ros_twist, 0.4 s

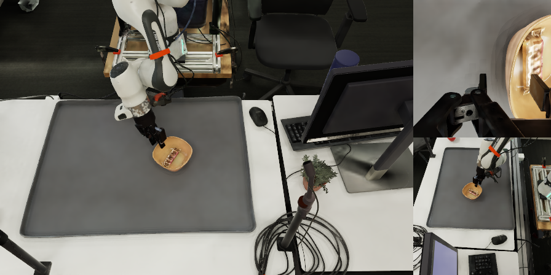R 537 4 45, 19 28 -94, 55 77 34, 46. Camera 1310 198 1160, -58 0 -81, -1 100 0

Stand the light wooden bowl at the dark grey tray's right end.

twist: {linear: {x: 0.001, y: 0.000, z: 0.000}, angular: {x: 0.00, y: 0.00, z: 0.00}}
gripper: {position: 0.046}
